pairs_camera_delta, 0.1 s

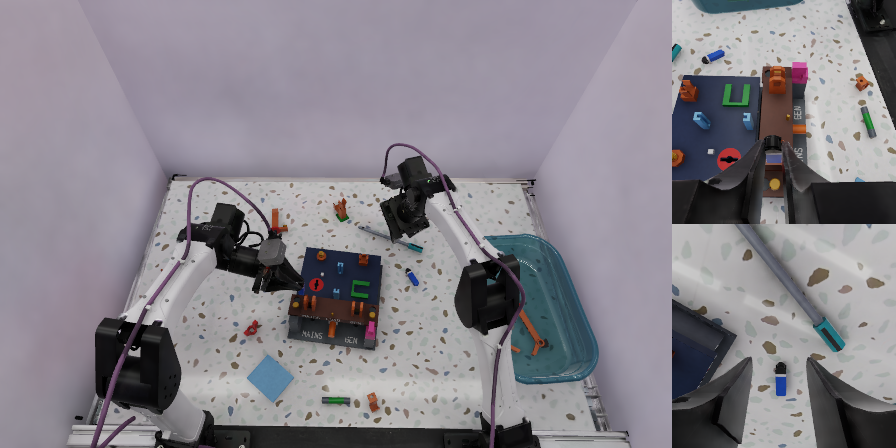R 172 28 1078, -19 27 94, 90 -33 28, 44. L -80 123 870, 95 26 19, -11 81 -57, 14. Camera 996, -1 -56 -83

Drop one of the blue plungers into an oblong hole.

R: position x=+16 y=+48 z=-9 rotation rx=-10.5 ry=+5.0 rz=-3.7 grip=+1 | L: position x=+10 y=+2 z=+6 rotation rx=+0.5 ry=+4.2 rz=-0.9 grip=-14
